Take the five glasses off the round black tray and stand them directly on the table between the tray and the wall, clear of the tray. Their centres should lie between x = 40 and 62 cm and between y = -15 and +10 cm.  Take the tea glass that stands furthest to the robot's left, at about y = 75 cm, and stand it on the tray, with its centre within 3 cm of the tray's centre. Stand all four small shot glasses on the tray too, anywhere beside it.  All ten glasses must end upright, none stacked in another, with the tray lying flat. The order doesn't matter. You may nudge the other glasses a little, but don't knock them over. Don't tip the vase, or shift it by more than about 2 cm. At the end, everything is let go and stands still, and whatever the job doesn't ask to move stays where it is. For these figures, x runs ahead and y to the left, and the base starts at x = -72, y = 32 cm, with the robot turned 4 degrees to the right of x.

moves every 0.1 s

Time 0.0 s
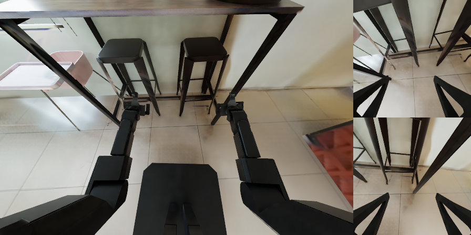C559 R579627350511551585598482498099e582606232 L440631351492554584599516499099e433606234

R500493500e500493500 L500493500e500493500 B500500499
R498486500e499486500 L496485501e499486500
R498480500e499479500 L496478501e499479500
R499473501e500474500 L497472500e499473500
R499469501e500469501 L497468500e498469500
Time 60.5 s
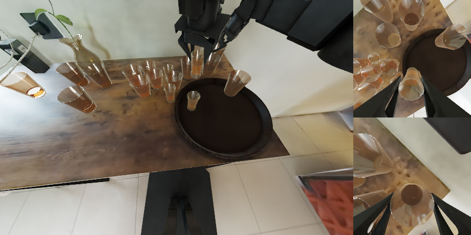C560 R550565388468591527563500577076e595510305 L520545325514597521585499447043e441485307

L529542506500506501490e528533517
L514545504499503502490e516535514
L506541501499502501490
L502530502
L499523502
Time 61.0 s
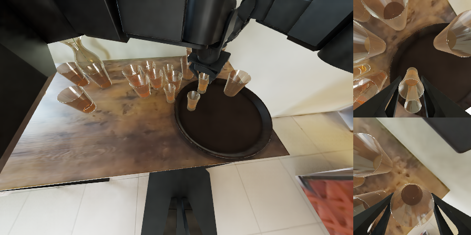C560 R550565388468591527564500577076e595510305 L527563326516597520582498443043e449499313

L498518502
L499514502
L498510502
L498508502
L498505502
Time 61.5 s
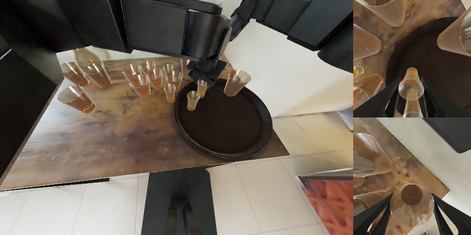C560 R550565388468591527564500577076e595510305 L527569325516597519582498442043e449503313

L498502502
L498501503
L498501503
L498500503
L498501503
hold
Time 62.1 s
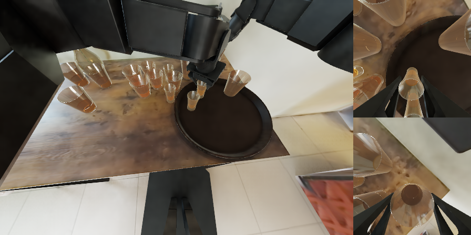C560 R550565388468591527564500577076e595510305 L527569326515597520582499442043e449503313

hold
hold
hold
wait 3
R500499499500500500519 L500499500500500500530
R500499499500500500519 L500499500500500500530
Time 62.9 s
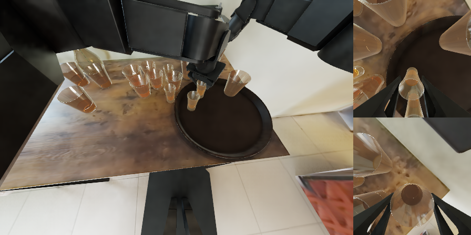C560 R550565388468591527564500577083e595510305 L527569326515597520582500442054e449503313

R498499499500500500518 L500499500500500500528
R496495500 L500499500500500500508
R496494500
R497495500
R497495500
R497483502502499501500 L502486501501500499500
